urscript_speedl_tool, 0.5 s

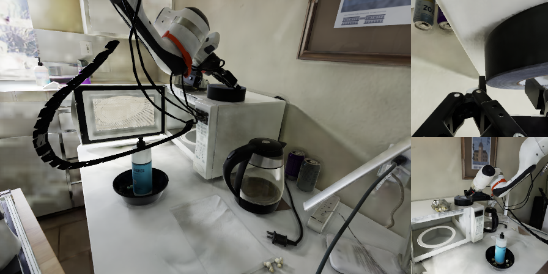R 117 101 801, 76 57 31, -36 -2 93, 52. Camera 465, 2 36 93, 100 -7 0

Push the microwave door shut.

speedl(in_tool([-0.001, 0.000, 0.000, 0.00, 0.01, 0.00]), a=5)
rq_move(40)
